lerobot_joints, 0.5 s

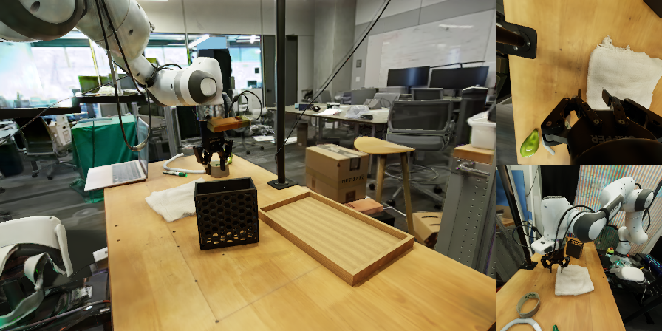R joints 28 31 11 -90 -7 122 -66, 554 415 77, 0 0 -100, -96 -29 0, 54. Camera 334 -379 356, 37 87 -31, 91 -41 -5
{"j1.pos": 27.7, "j2.pos": 31.3, "j3.pos": 11.1, "j4.pos": -90.3, "j5.pos": -6.5, "j6.pos": 121.8, "j7.pos": -66.5, "grip.pos": 61}

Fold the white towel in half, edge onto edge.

{"j1.pos": 28.2, "j2.pos": 35.0, "j3.pos": 10.8, "j4.pos": -90.6, "j5.pos": -7.6, "j6.pos": 125.8, "j7.pos": -64.9, "grip.pos": 60}
